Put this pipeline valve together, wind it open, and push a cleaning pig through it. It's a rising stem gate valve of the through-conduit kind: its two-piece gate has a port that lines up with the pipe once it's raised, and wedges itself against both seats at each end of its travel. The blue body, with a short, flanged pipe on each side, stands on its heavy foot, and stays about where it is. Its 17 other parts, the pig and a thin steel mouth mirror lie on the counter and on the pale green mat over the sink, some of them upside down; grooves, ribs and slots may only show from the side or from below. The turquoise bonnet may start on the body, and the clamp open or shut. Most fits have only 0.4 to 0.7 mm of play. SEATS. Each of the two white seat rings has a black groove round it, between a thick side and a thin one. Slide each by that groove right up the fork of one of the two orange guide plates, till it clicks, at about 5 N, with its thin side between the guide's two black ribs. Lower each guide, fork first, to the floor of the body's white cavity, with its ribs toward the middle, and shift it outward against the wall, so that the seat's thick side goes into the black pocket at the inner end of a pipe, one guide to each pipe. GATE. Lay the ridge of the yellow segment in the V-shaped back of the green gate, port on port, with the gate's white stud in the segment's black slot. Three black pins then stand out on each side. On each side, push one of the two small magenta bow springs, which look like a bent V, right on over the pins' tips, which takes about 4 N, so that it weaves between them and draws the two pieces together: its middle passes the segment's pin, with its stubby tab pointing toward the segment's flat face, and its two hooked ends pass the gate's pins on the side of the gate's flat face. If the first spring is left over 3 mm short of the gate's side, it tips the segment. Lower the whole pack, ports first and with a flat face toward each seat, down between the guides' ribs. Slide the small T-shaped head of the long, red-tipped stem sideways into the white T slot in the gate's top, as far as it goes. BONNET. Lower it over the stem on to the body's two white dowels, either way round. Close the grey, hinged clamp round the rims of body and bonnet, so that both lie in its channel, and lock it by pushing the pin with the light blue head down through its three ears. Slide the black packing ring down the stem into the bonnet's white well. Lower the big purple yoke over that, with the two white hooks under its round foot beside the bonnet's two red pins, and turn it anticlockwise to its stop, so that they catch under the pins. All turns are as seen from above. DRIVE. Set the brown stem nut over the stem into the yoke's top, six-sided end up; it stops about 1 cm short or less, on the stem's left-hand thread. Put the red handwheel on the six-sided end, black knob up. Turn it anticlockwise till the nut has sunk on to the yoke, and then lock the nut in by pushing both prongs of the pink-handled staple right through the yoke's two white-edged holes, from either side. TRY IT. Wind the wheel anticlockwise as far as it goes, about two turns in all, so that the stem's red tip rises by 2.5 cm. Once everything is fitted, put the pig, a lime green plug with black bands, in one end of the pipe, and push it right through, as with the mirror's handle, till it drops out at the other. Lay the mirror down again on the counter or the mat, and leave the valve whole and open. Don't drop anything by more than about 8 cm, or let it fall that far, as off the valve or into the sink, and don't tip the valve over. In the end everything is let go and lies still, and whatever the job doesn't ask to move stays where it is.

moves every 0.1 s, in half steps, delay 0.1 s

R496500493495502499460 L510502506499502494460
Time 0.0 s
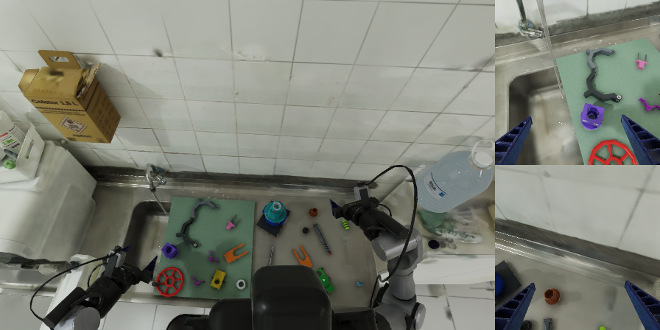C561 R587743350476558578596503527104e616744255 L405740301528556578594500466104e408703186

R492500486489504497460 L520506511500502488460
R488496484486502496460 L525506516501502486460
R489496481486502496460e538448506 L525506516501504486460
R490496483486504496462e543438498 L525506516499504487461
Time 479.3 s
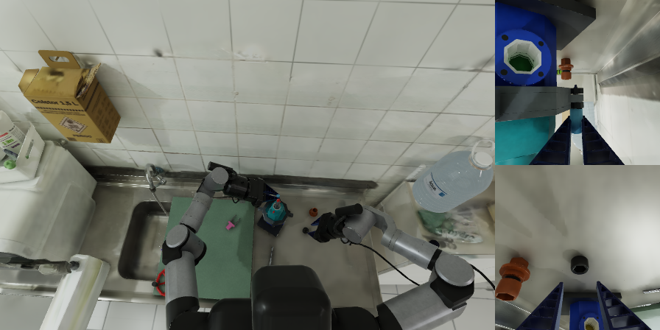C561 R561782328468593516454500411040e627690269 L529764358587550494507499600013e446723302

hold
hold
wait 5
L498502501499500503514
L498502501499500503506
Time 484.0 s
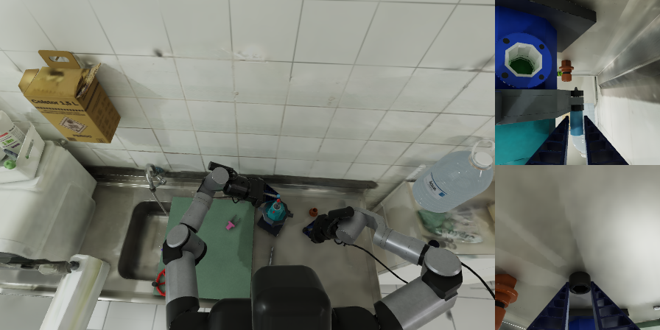C561 R558790329469594516453500412026e625694274 L528764358586551494507500600019e446722302

R498478504 L485490502
R498480504 L486490499
R498476501 L480486498502502499500
R498470504 L473486497
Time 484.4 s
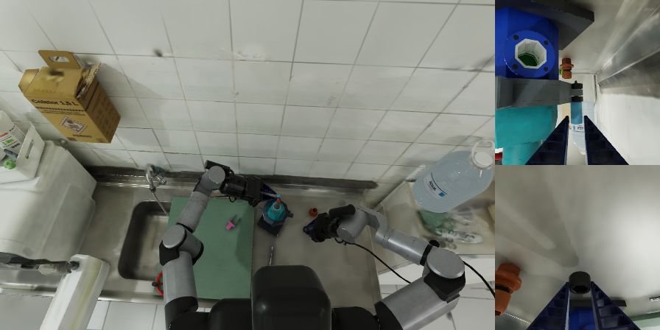C561 R558786330469594516453500412026e625692273 L524762358586551494508499600019e443721302

R497474502 L479488496
R496476505 L482490489503506501500
R494474506502500499490 L483490482505512501500
R493470508 L482488480505512501500
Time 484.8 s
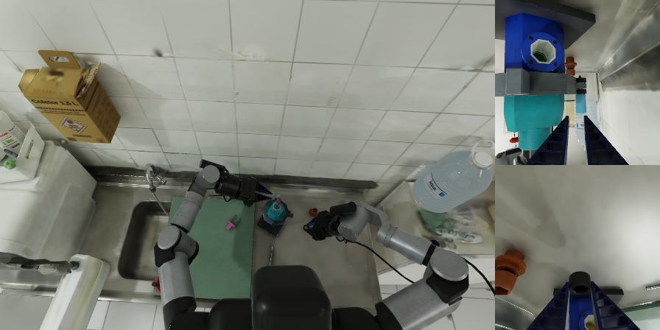C561 R557781330469594516453500412026e625690273 L520760356585551491512497599019e439720301

R492470507 L482486480505510501500
R492470507 L482490480505510501500
R492470507 L481492479504512502500
R495478507 L487494485503508501500
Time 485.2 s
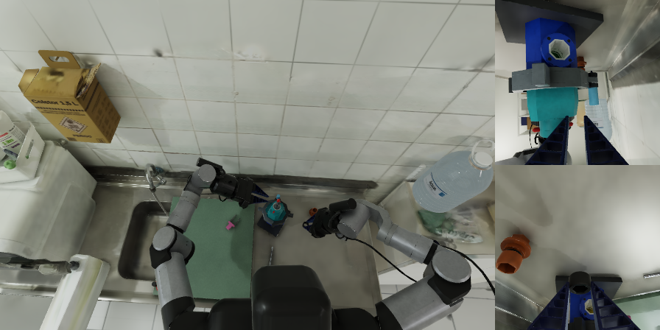C561 R555775331469594517454501411026e624689273 L516758352584553486519495598019e436719301

R495480507502502499490 L489492488504506502540
R492476507 L487492485504510502540
R489470509 L483492482504512502527
R489470509 L482492485505510501508
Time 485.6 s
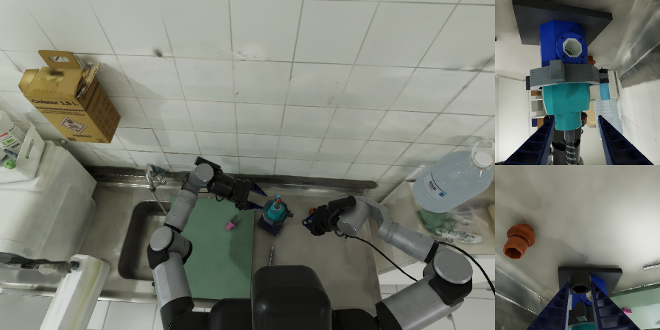C561 R554770333470594517453501412026e624687274 L513756349582554483525493596058e434718300

R491472508 L481492483505510501500
R491472508500502500490 L483492482504510502500
R489472509 L483492482504510502500
R492480507 L490494490504506502500
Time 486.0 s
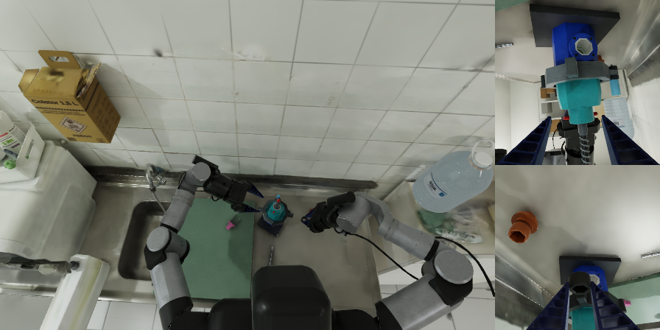C561 R552765334471594517452501412026e623686275 L509755346580556479532490594059e433717300

R491480505 L490494490504506502500
R491476505500502500490 L485494486505510501500
R486470508 L481494483505512501500
R488472507e497504506 L484492484504510502500
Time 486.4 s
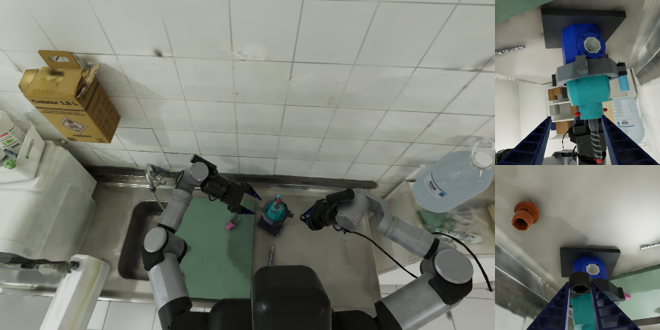C561 R551760335471594518452502412026e622685276 L506754343578557476538488592059e431716300

R489472509e497504506 L484492484505510501500
R489474509501502502490 L482492485505510501500
R488472507 L481492483504510502500
R491480505 L489496488503506501500
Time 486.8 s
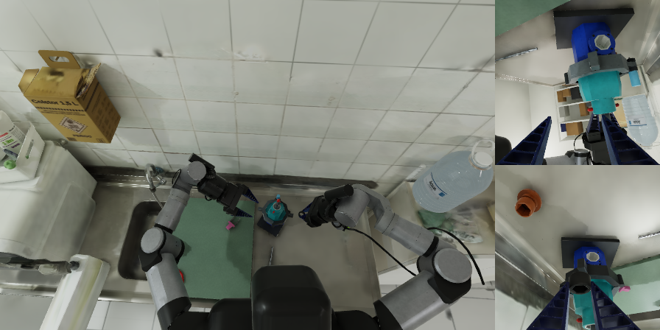C561 R548755336470594518451502413026e621685277 L502753339576559472544486589059e429714299

R491482505 L490494490505508501500
R490478506 L485496486504510502500
R486472508502502499490 L480494486504510502500
R486472508 L480494486505510501500
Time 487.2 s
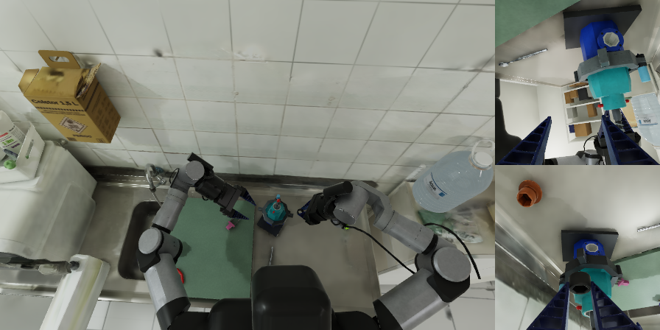C561 R546751337471594519451502413026e620683278 L499752337573560469549484586059e428713299

R486472508 L482494485505510501500
R486472508 L482496485504510502500
R485472506 L482496485504510502500e490478499
R490482503 L488496491504508502500e491478501
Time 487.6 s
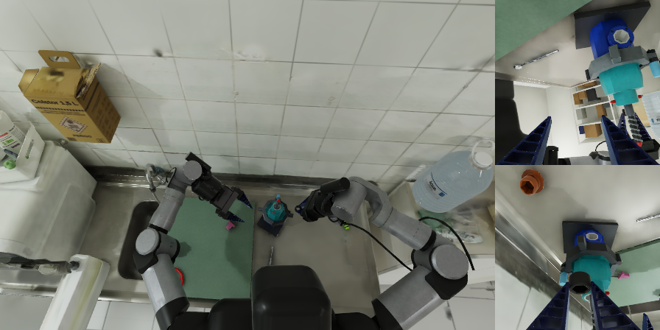C561 R544746339471594519451503413026e618682280 L496750334571562466555482582059e426712298

R490482506501502502490 L486500492505508504500
R487478505 L484498488504508502500
R482474505 L480496486504510502500
R483474507500502500490 L481496483504510502500
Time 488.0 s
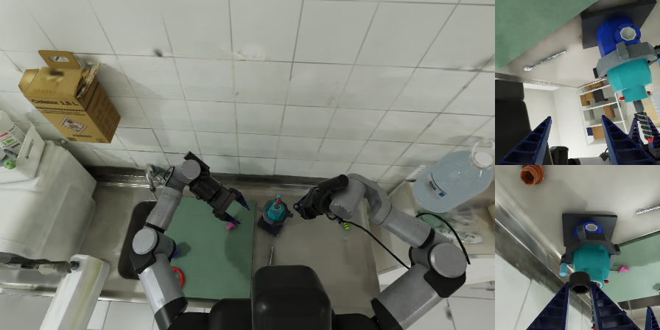C561 R541742340471594520450503413026e616681282 L492750331568564464560481578059e424709298

R483474507 L482496485505510501500
R483472507 L480496486506512503500
R482474505498502501490 L480498486505510504500e492476498
R489482504 L488496491503506501500e492474498
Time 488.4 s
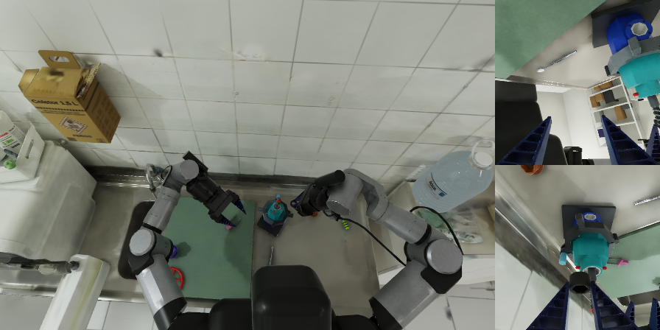C561 R538737341471594520449502414026e613679284 L489749328564566461565479573059e423707297

R487484505 L486500492502506503500
R482482505 L482500489504510502500
R477478504501502502490 L480498486505512501500
R477478504 L480498486505510504500
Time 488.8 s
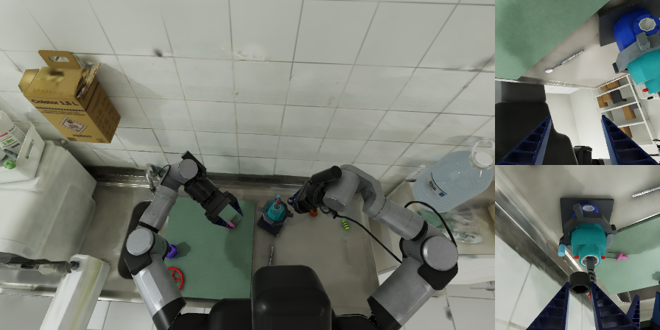C561 R535733342471594520448502414026e610679287 L485749326561568459570478568059e421704297

R478478506e482502517 L480498486505510504500
R478478506498502501490e480502518 L480496489505512501500
R481480506 L481498488504510502500e494474497
R480488505 L479498487505510504500e493470495
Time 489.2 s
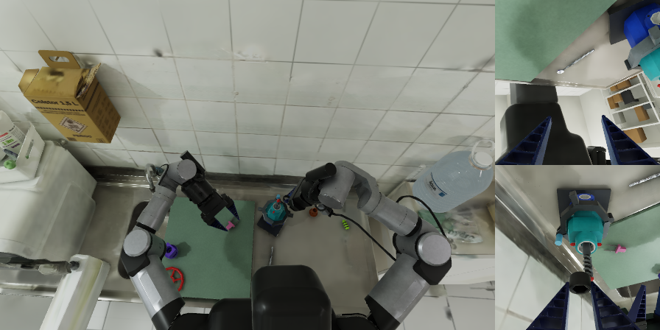C561 R531730343471594520448502415026e607678290 L482748323557570457575477562059e420702296

R478498501498502501490 L473500485506512506500
R479504500 L475500484506514503500
R480506502500504500490 L475500484506514503500
R480504502 L473498485506514503500
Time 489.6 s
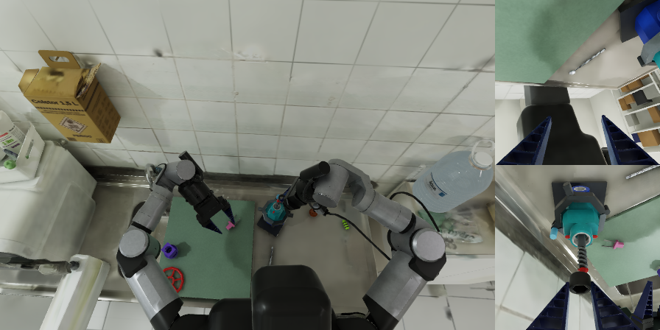C561 R526730343471594519446501416026e604678292 L476748320551573455581477554059e418699295

R484504500 L480498489504510502500
R493502500 L480498489504510502500e495474496
L476500486505514501500e495470496
L472502488506514506500
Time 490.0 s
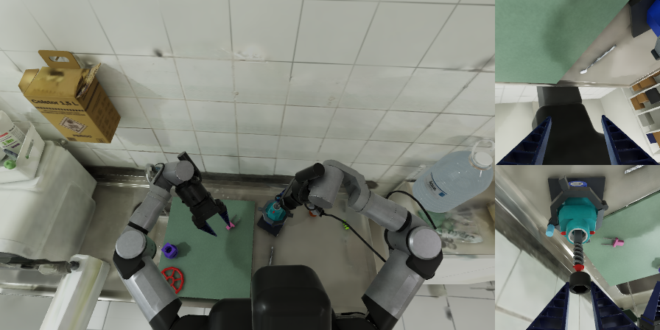C561 R524730343471594519446501416026e602678293 L471748318547575454585476546059e416696293

L476500486505514504500
L475498484506514503500
L481500490504508502500
L482500492504510502500
